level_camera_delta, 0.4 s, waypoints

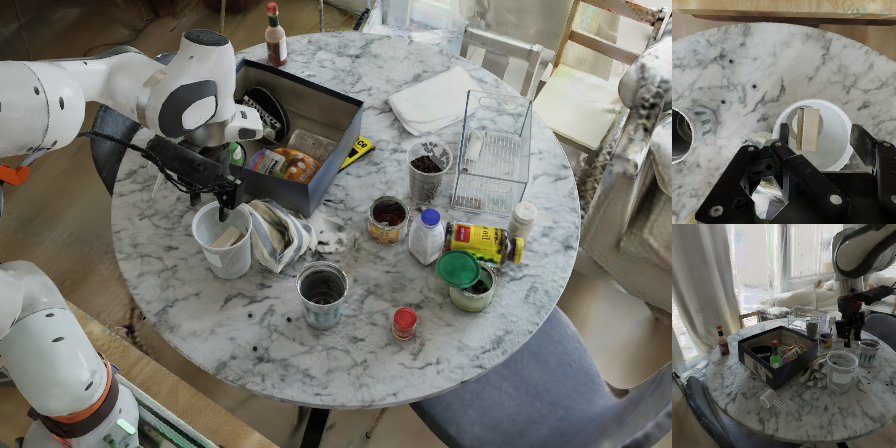R -229 1045 772, -10 97 -23, -85 4 53, 60. Camera 1266, 0 82 58, 100 0 0

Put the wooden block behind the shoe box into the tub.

R499490506503502503499
